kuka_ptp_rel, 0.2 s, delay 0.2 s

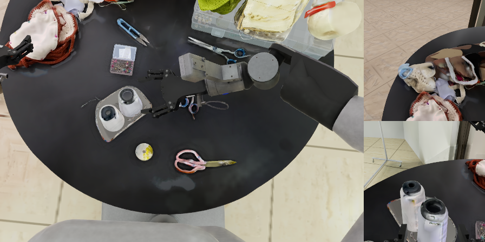R joints 64 48 -96 -92 56 -11 43, 350 31 107, -11 93 -34, 99 11 -1, 64. L joints 19 49 -13 -126 -59 47 13, 457 318 154, 82 -12 -56, -15 -99 -1, 70. Camera 141 -15 841, 20 -4 -98, 0 -100 4

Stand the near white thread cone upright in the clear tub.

R: PTP_REL {A1 -0.19, A2 3.20, A3 1.90, A4 -0.90, A5 0.21, A6 0.23, A7 2.82}
R: GRIP(63.9)
